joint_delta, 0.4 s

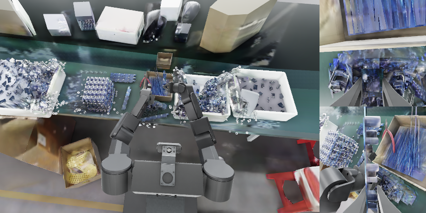R joints -44 3 25 -74 -55 -10 67, 589 21 237, 41 70 -58, 41 -71 -57, 12. L joints 43 -8 -35 56 29 16 -81, 570 140 49, 17 -2 -99, -12 -99 0, 25. Camera -105 33 1291, 46 1 -89, 6 -100 1

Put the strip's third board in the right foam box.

R500500500500500500500488 L499499500500500501502521
